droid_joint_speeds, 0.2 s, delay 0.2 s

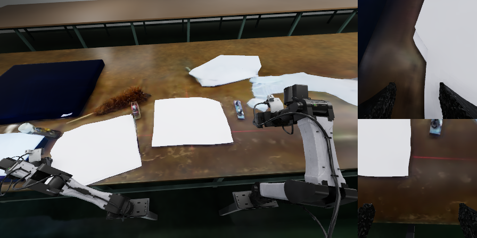R joints -12 77 98 -83 -7 -11, 280 -368 316, 47 2 -88, 1 -100 -2, 94. L joints 70 157 140 -42 28 51, 288 897 26, 60 26 -76, 24 -96 -14, 51. Camera -97 47 857, 62 -1 -78, -6 -100 -3

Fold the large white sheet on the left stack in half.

[0.00, 0.00, 0.00, 0.00, 0.00, 0.00, 0.00, 0.00, 0.00, 0.00, 0.00, 0.00, 0.00, 0.47]
